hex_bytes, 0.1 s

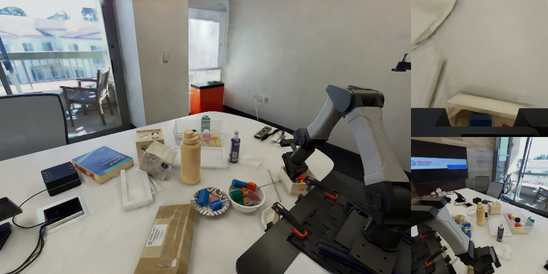R 425 595 754, -10 91 41, 97 0 23, 25. Camera 621, 1 46 89, 100 -3 0

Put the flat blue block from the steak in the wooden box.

8068058067FC80D7FA748
